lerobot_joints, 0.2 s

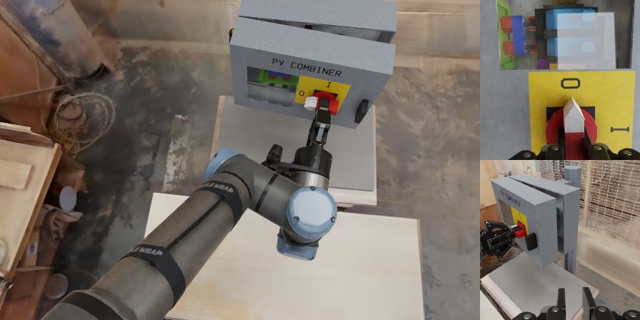R joints -107 -75 -130 -19 137 -35, 448 -401 1265, 68 55 -48, 63 -78 -1, 20. L joints -118 -113 -105 -142 -106 90, 621 -60 1120, 98 -19 -1, 1 -1 100, 17. Camera 247 80 1769, 35 5 -94, 5 -100 -3
{"right_j1.pos": -106.8, "right_j2.pos": -75.3, "right_j3.pos": -129.8, "right_j4.pos": -19.1, "right_j5.pos": 136.5, "right_j6.pos": -35.1, "right_grip.pos": 23, "left_j1.pos": -117.9, "left_j2.pos": -113.4, "left_j3.pos": -105.4, "left_j4.pos": -141.6, "left_j5.pos": -106.5, "left_j6.pos": 90.0, "left_grip.pos": 20}

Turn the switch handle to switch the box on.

{"right_j1.pos": -106.8, "right_j2.pos": -75.3, "right_j3.pos": -129.8, "right_j4.pos": -19.1, "right_j5.pos": 136.5, "right_j6.pos": -35.1, "right_grip.pos": 23, "left_j1.pos": -118.4, "left_j2.pos": -114.0, "left_j3.pos": -104.3, "left_j4.pos": -142.0, "left_j5.pos": -107.8, "left_j6.pos": 90.0, "left_grip.pos": 0}
